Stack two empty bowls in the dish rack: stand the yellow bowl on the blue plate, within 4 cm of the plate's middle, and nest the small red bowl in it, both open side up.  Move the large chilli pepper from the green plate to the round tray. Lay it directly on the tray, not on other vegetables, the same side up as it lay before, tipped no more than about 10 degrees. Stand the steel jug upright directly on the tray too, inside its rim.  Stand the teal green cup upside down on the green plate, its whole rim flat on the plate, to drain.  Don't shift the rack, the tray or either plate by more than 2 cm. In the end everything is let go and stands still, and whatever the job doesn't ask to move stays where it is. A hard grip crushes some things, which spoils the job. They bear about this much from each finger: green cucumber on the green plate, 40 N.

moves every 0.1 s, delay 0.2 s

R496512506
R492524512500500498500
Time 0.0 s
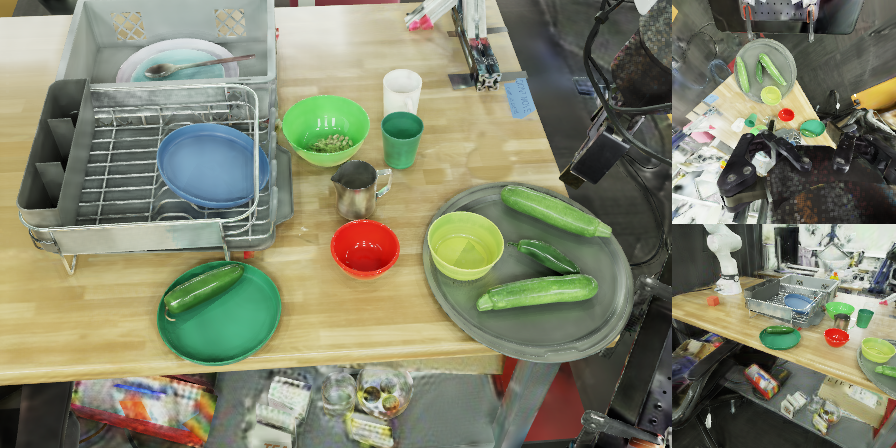C549 R556634384482596520447508416088e682573330

R489536518501500497500
R487542523501500496500
R486544528502500495500
R485543529503500495500
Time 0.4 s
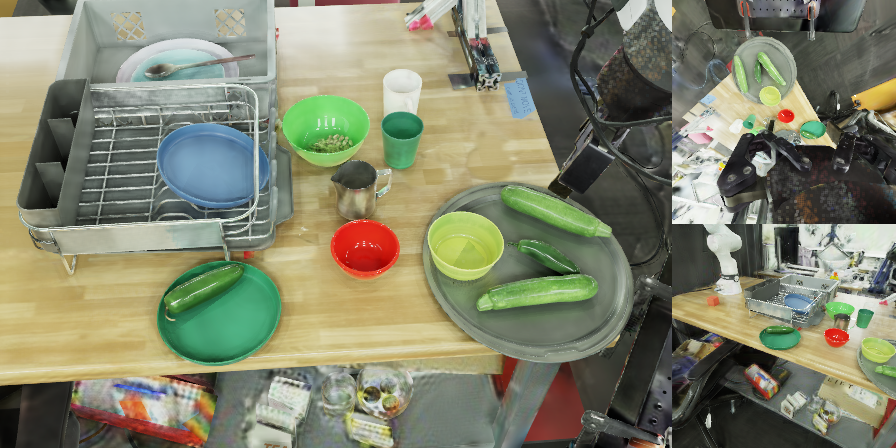C549 R554642387483596520447508416088e678570331

R485543529503500494500
R485543528503500494500
R489530521502500495500
R488531521502500496482
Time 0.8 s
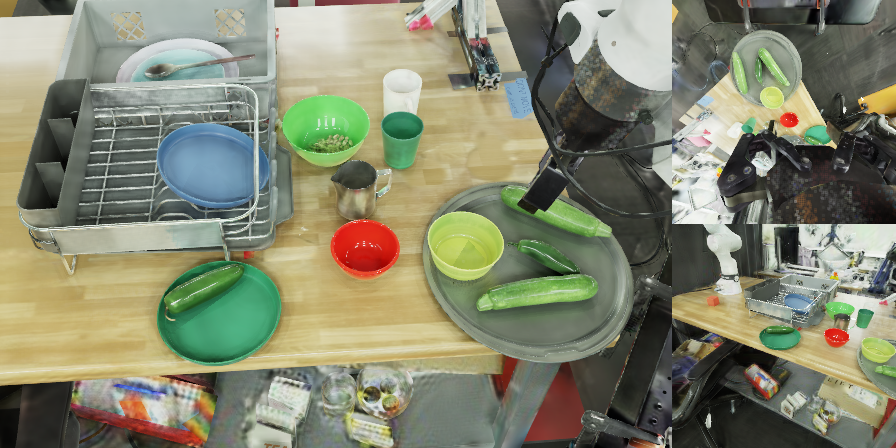C549 R550655393487597521447511416088e668563335

R487532521503500496482
R485536524503500496484
R488528519503500496494
R488531519502500496484
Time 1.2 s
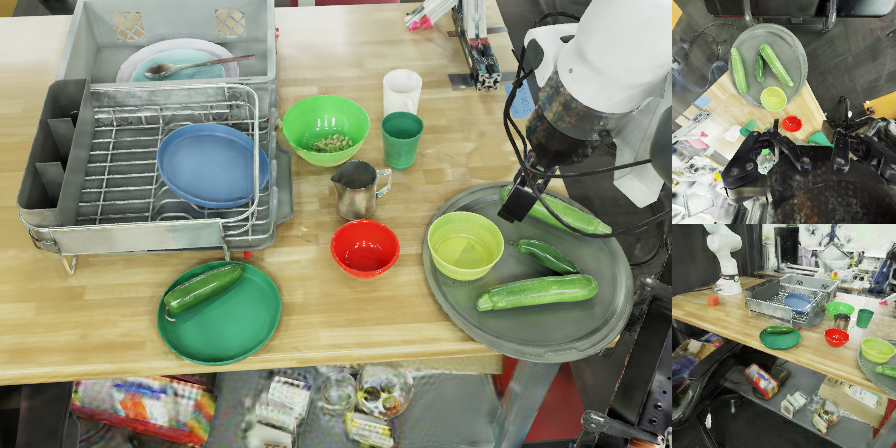C549 R547665398490597522448513416070e657559339

R486533519502501496484
R484537522503501496486
R486529518502501496500
R486532517501501496485
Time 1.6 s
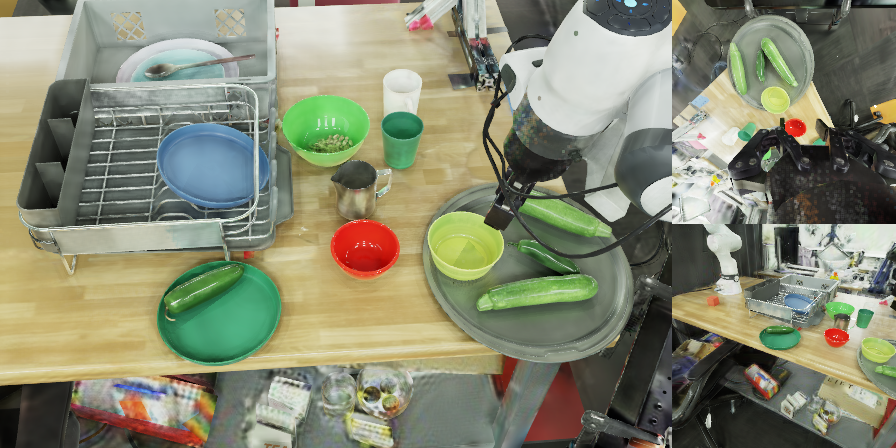C549 R545675402493597523449516416054e646556344

R485535517501501496485
R484540519502501496487
R487532515501500497500
R487535514501500497500
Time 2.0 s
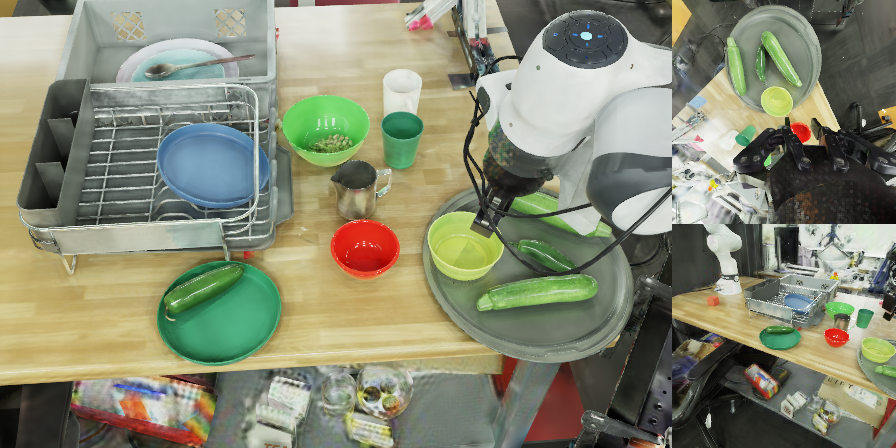C549 R543685406497597524449520416038e635555352

R487537515501501497500
R487542516502501497500
R489533513
R489534512500501498500
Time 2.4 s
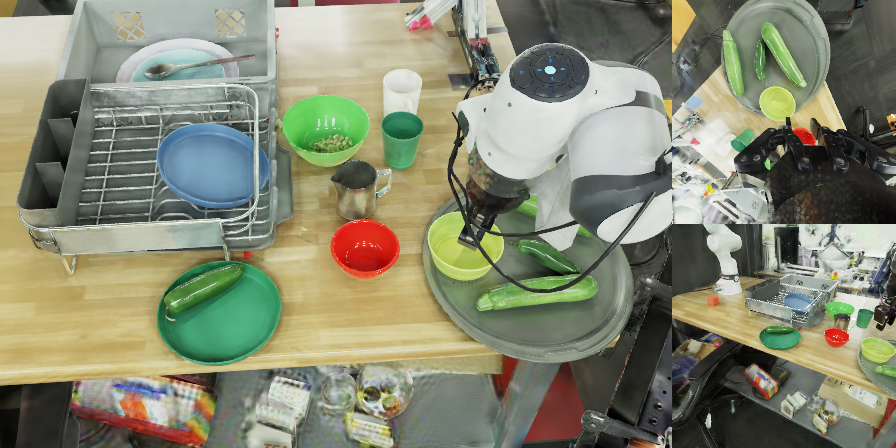C549 R541697410501597526450523416038e623556362

R490532511500501498500
R491531511501500498500
R492529511
R493523511501501499500
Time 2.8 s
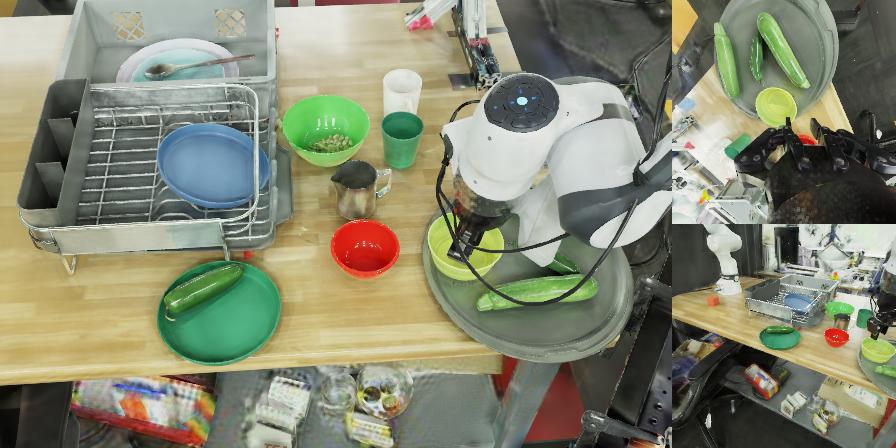C549 R540706411504597526451524416038e616559370

R494519510
R494515509
R495512508
R496510507
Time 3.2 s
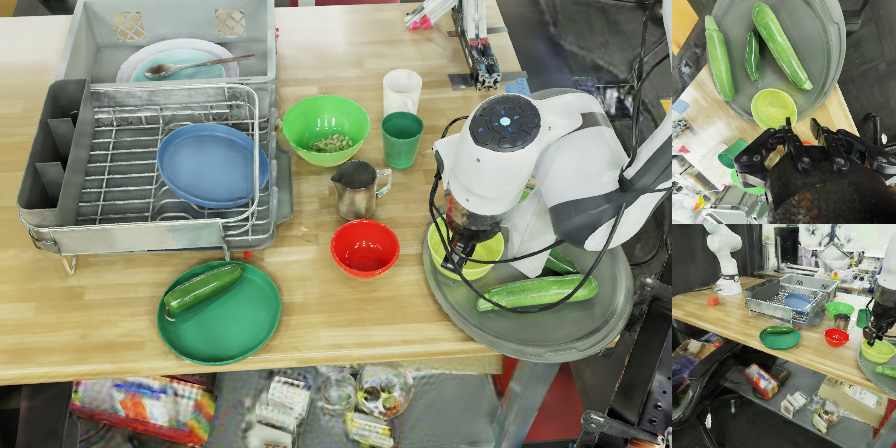C549 R540712413505597525451525416038e611562377

R496510507501500500500
R496509506
R495509506
R495507505
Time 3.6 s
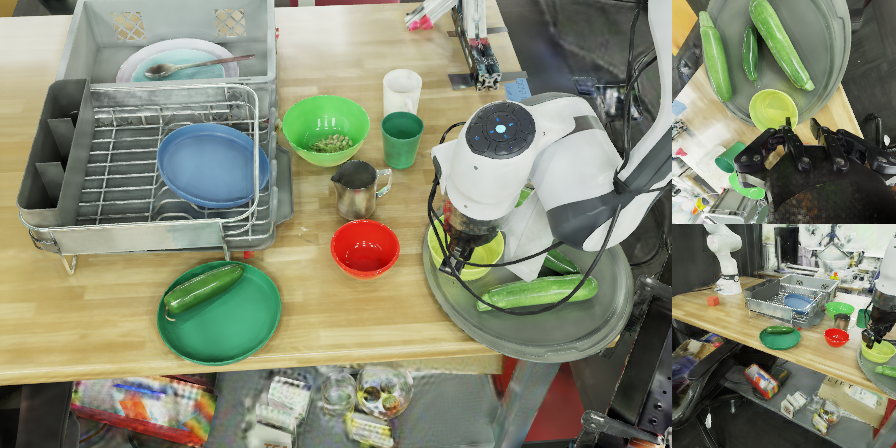C549 R540716414506597525451525416038e609564380

R495504505
R495501504
R496500504
R496499504
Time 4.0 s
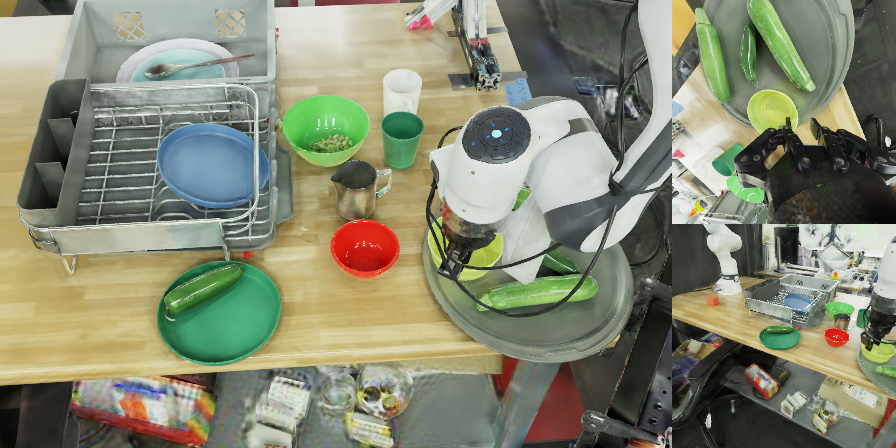C549 R540717414506597525451525416038e608565381

R496499504
R497499503
R498500502
hold
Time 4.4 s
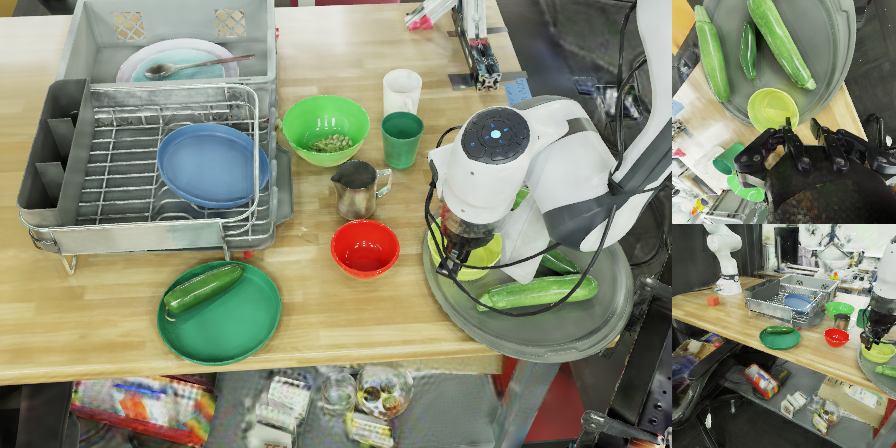C549 R539717415506596526451525417038e607565381

hold
hold
hold
hold
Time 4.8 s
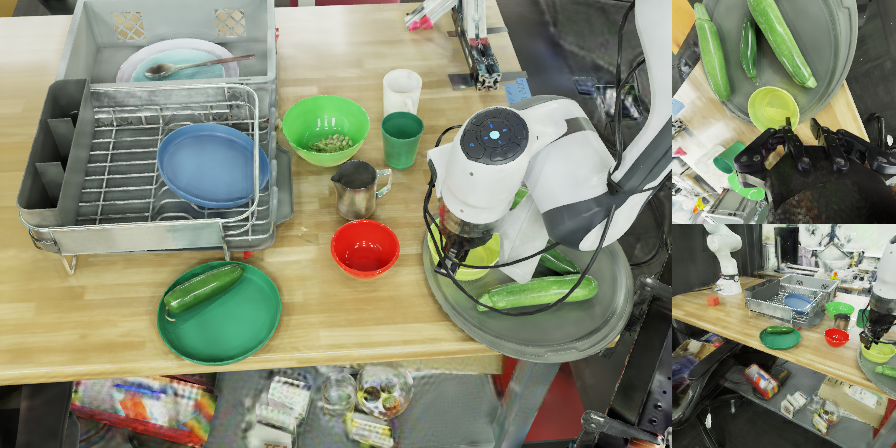C549 R539717415505596526451525417038e607565381

R500509502
R501519503
R501526505
R501531506
R500528506
R498524506
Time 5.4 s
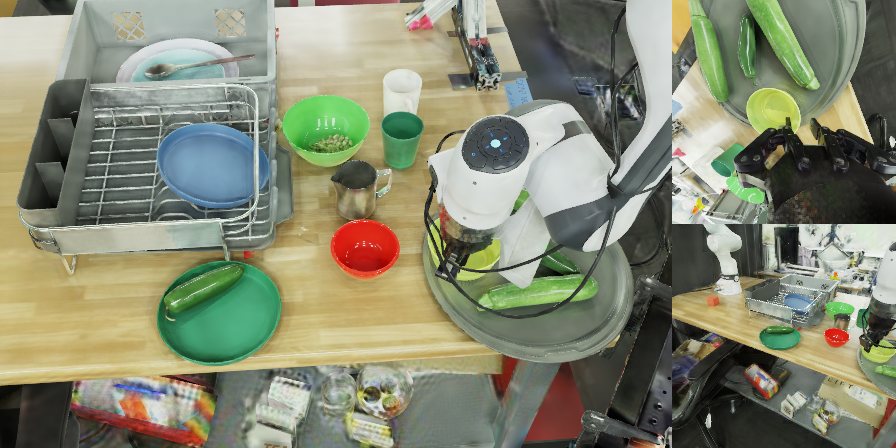C549 R540724416505596527451526417038e604568384

R497515504
R497508502
R497503500
R498500500
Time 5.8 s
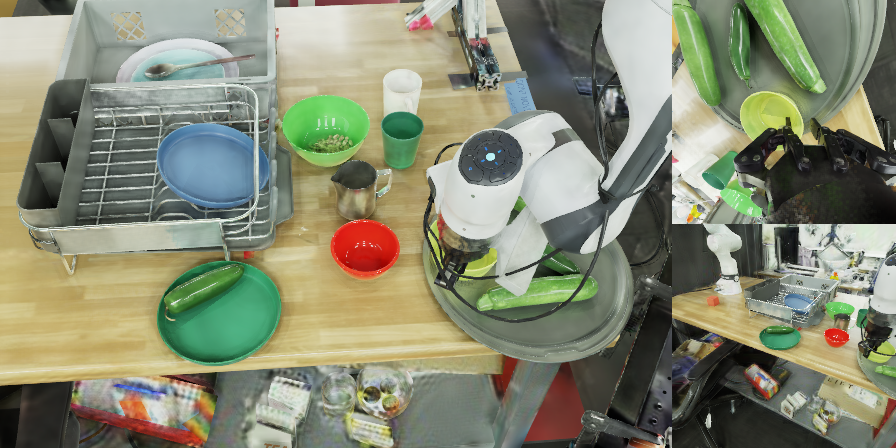C549 R540729418506596526451525417038e600571388

R498499500501500500462
R499499500500500500462
R500499500500500500464
R501499500500500500475
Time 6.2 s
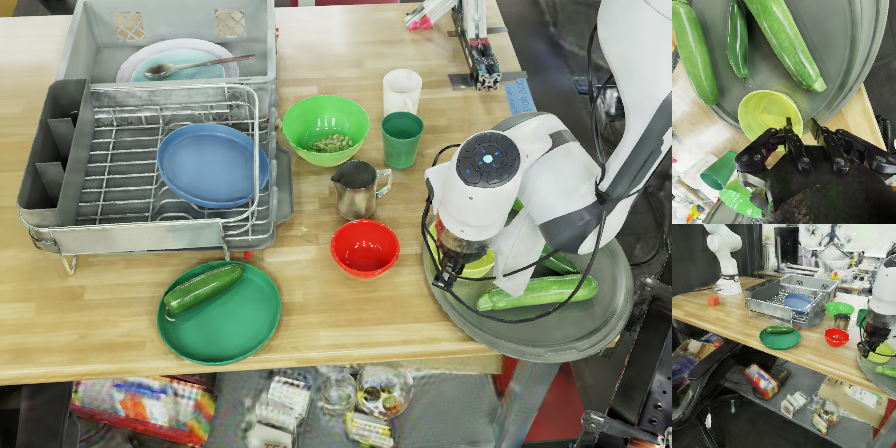C549 R539729418505596526451526417026e600572388

R501499500500500500485
R501499500500500500495
hold
hold
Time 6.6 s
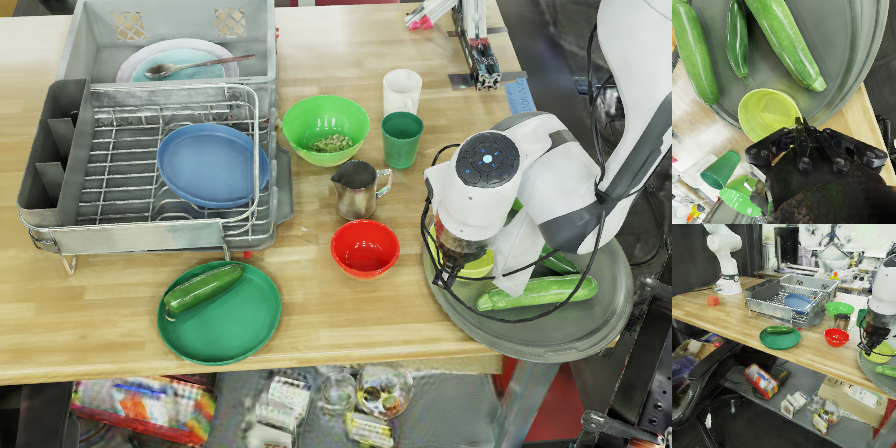C549 R539729418505596526451526417003e600571388

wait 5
R502493499
R504486498
R504471498
R504456497
R504460498
R507469500
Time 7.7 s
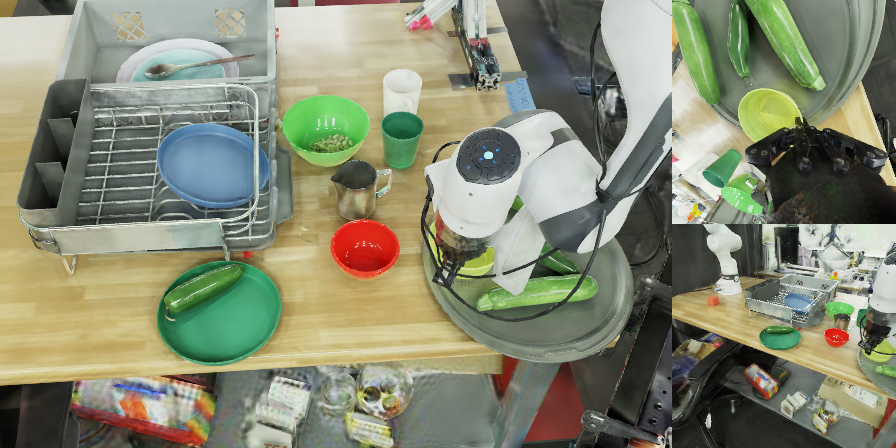C549 R538725417505597526450524417003e602570386

R510482500
R511492499
R509496499500500497497
R507497500
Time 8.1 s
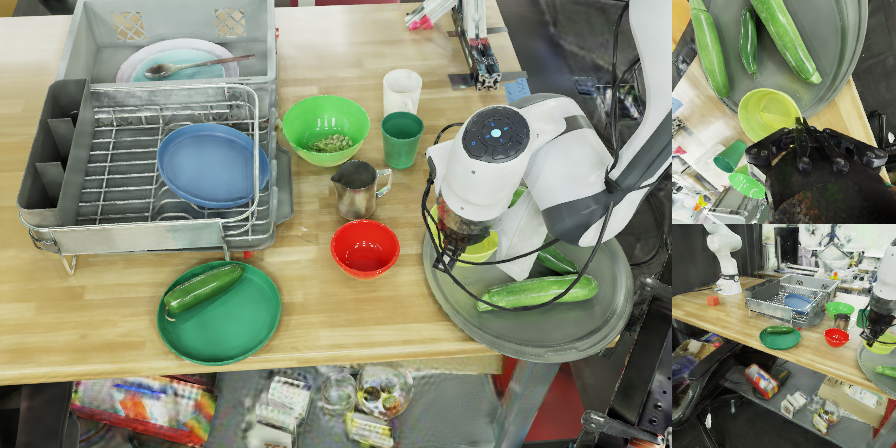C549 R539718417504596527450525417003e606566382

R505496500
R502496501
R501496501
R501498500
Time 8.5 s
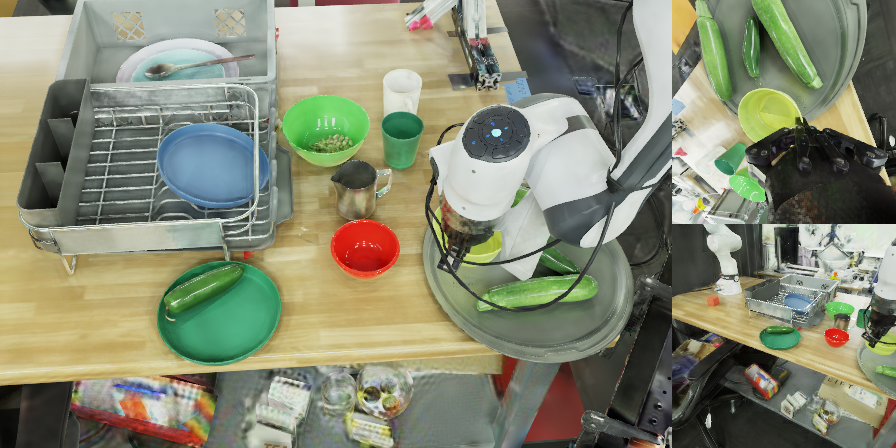C549 R540718417506596527451526417003e607565382

hold
hold
hold
hold
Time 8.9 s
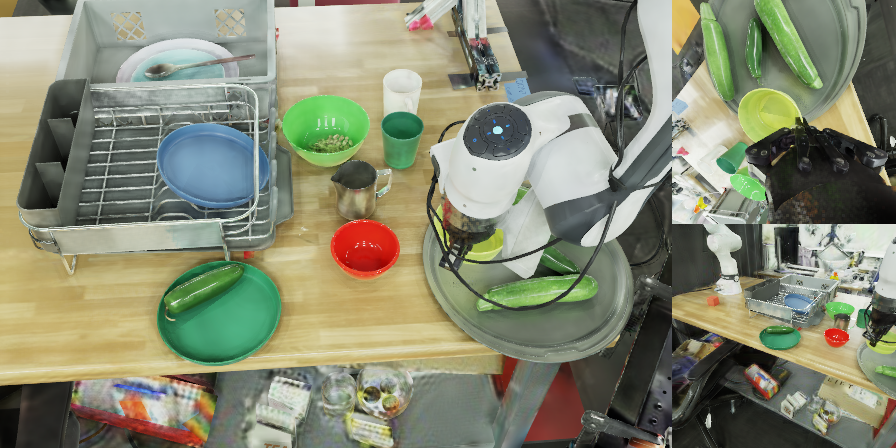C549 R541717417506596527451526417003e608565381

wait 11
R494487502500499501497
R489474503500497501497
R473459508500494503497
R461449513501491503497
R451447518502490503497
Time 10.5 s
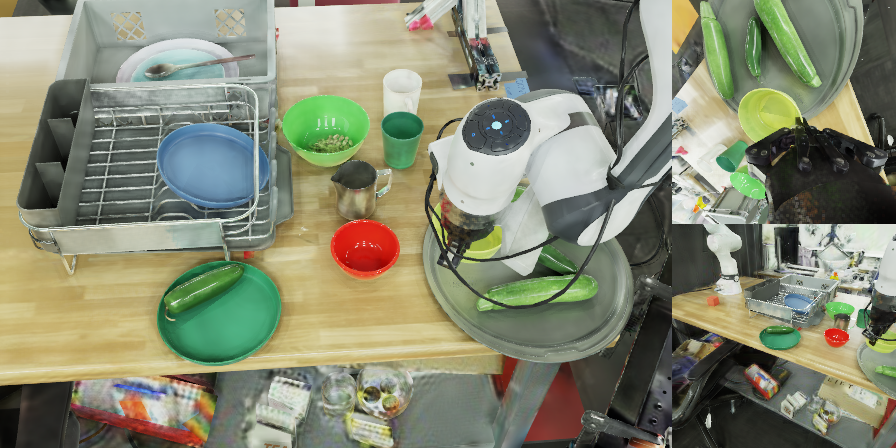C549 R537713417504597526452525416003e609564379

R445451521502489503497
R447462520501490503497
R450471518500491502497
R454479517500492501497
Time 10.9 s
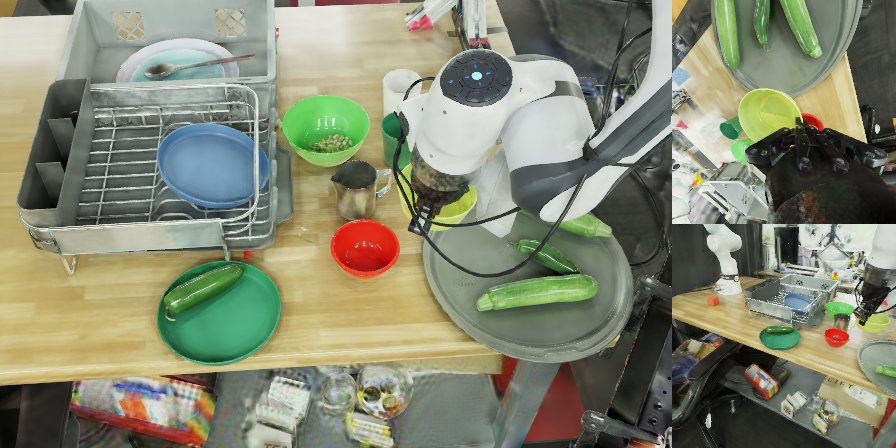C549 R522698422496596529459525412003e611562376

R466490512499494500497
R464494512499495500497
R461494513498494501497
R455491514498493501497
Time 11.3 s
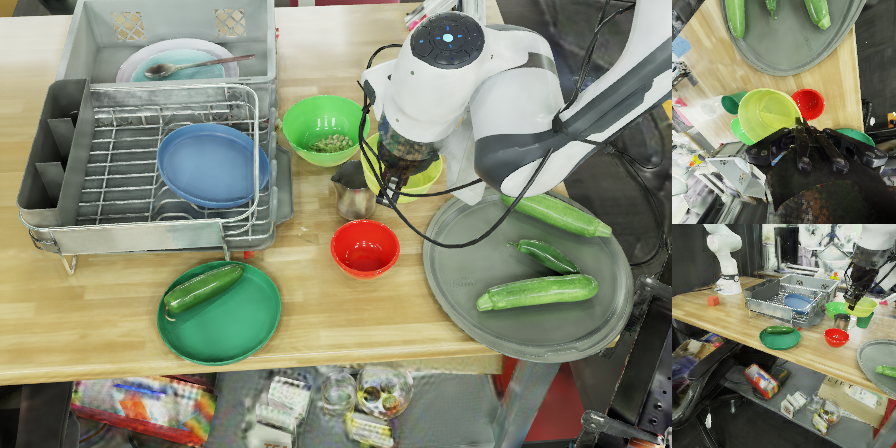C549 R512690427492595530464526410003e610563377

R464495512498495500497
R462495512499495500497
R459496513499494501497
R452494514499493501497
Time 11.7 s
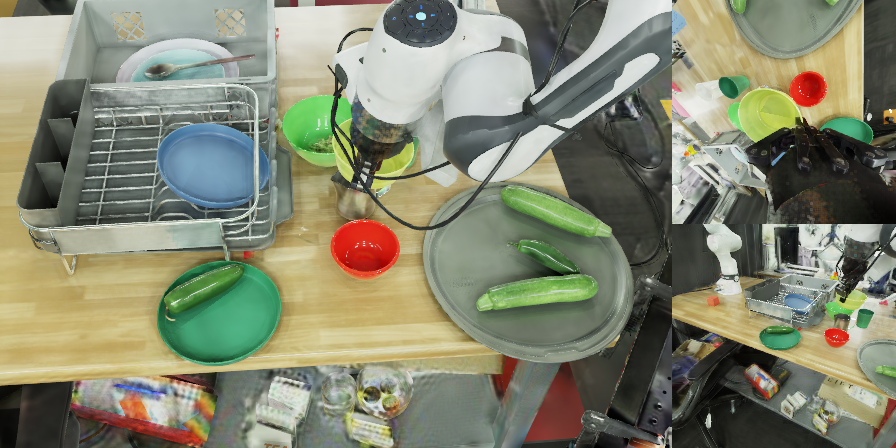C549 R500686430488595530469525408003e606565381

R462497511499494500497
R459499512498494500497
R456500512498494501497
R450499514498493501497
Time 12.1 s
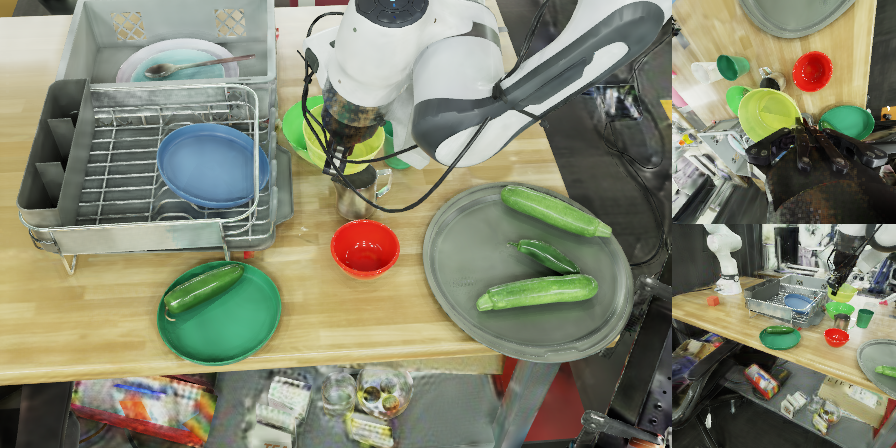C549 R492683434485594530473525407003e602568384

R460501511499495501497
R458503512499495500497
R455504513499494500497
R450503515499493501497
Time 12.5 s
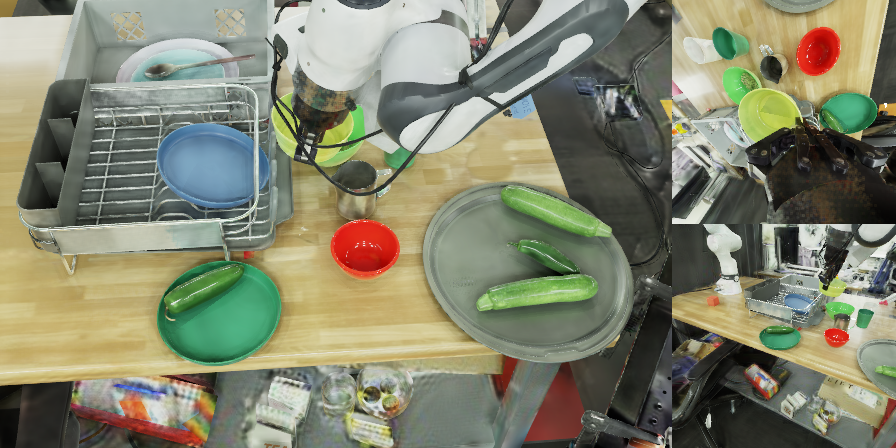C549 R481681437481594529477525406003e598573388

R459505513499494501497
R457509514499494501497
R455511514499494501497
R449512516499493501497
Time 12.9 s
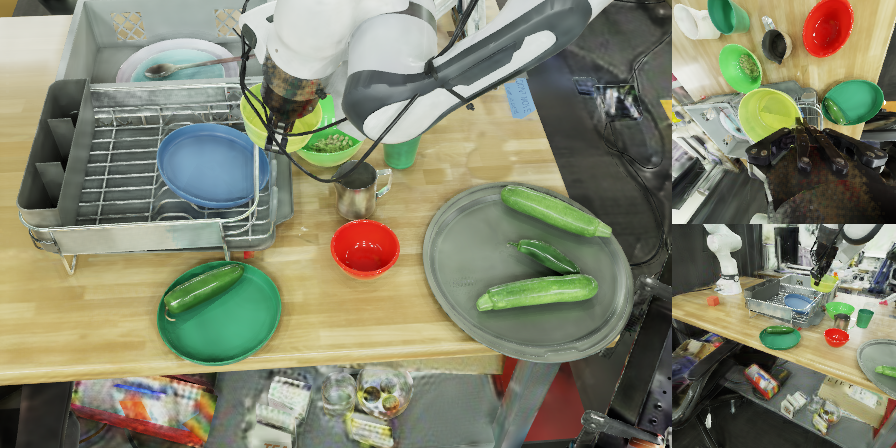C549 R469679441477593529483525405003e592580392

R459512513499495500497
R458519514499494501497
R456524515499494501497
R452529516499493501497
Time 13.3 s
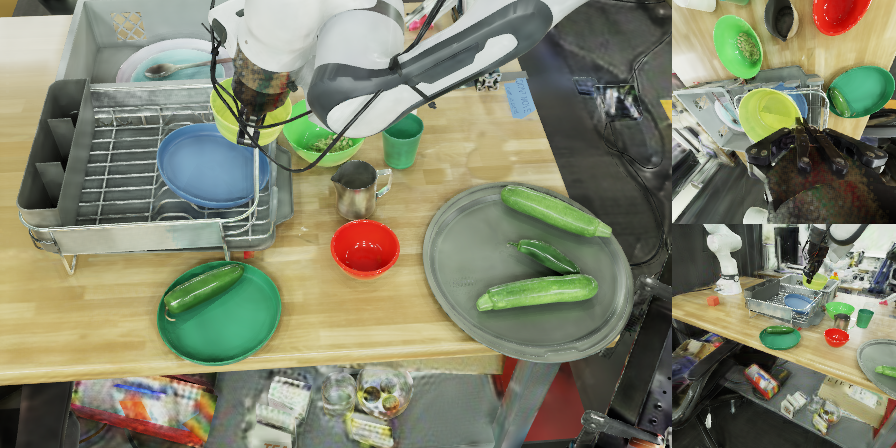C549 R458680445474593528488525404003e585588395

R462526513499495501497
R469533512499495501497
R476536510499495501497
R479537510500495501497
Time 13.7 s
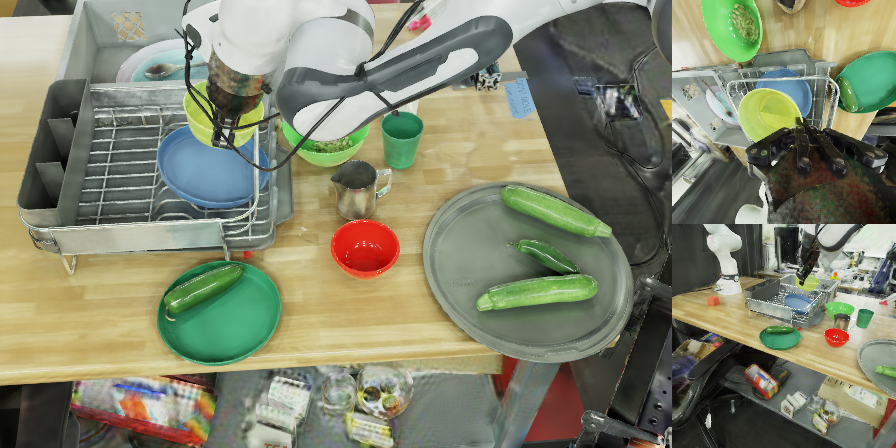C549 R450685448472592526492525404003e580596397

R481535509500495502497
R483529507500495502497
R487526506501496502497
R490522505501497502497
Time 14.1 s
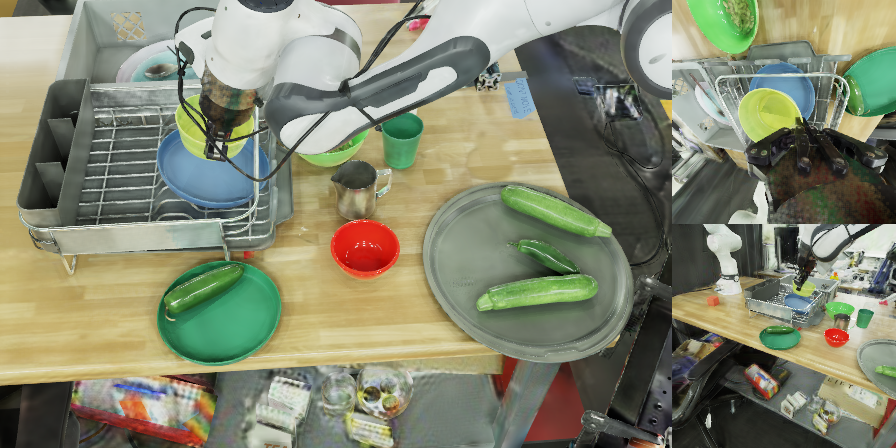C549 R447694449470592524495524403003e577604399

R492520504
R494519504
R495519505
R495519505502498501497
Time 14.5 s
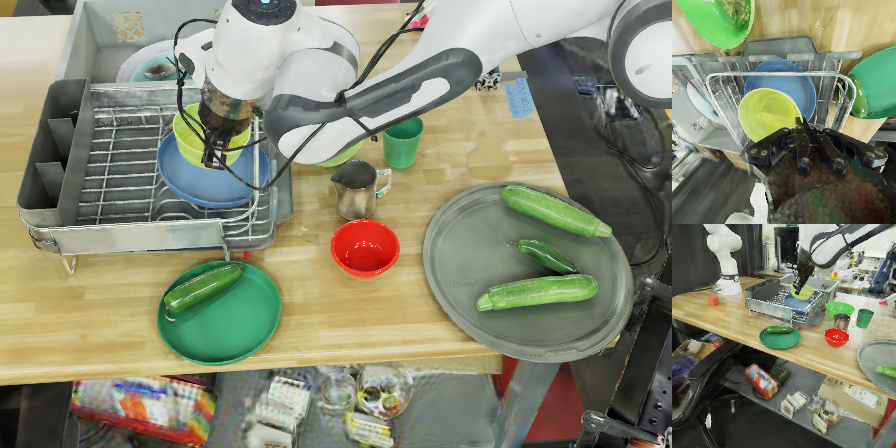C549 R446697449469592523496523403003e576607400

R496519506502498501497
R496516505502498500497
R496514505502498500497
R495511505502498500497
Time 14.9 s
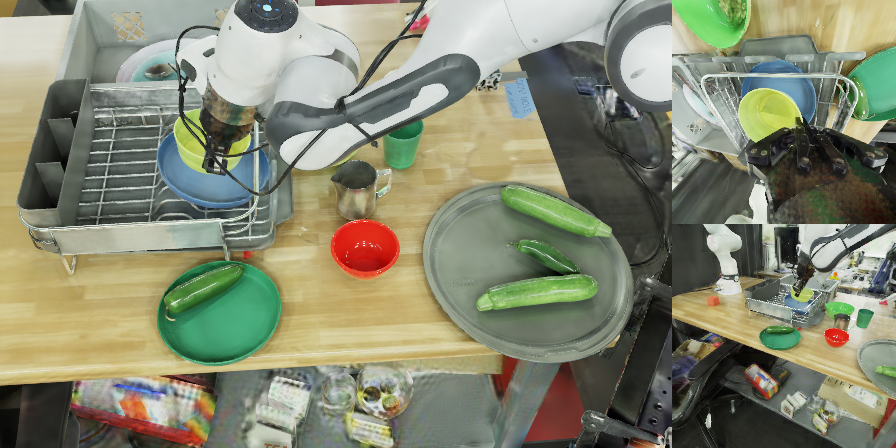C549 R446700449469592523497523403003e576608400

R495509505502498501497
R495509505
R495510505
R496509504
